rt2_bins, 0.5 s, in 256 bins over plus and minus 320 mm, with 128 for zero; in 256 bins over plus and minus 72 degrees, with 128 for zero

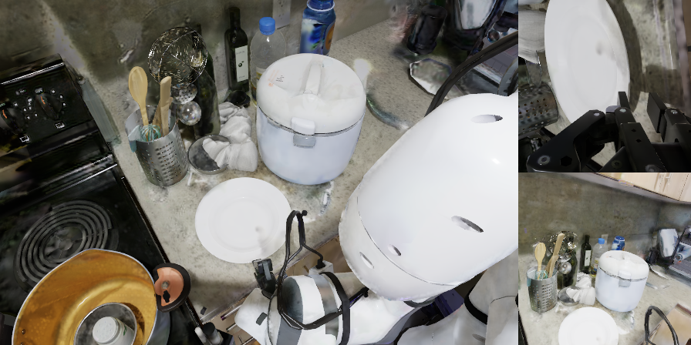R 334 196 44, 76 -22 -61, -58 21 -79, 24. Camera 101 348 784, 49 -32 -81, -55 -83 0

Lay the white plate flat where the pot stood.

0 126 128 128 127 131 128 184
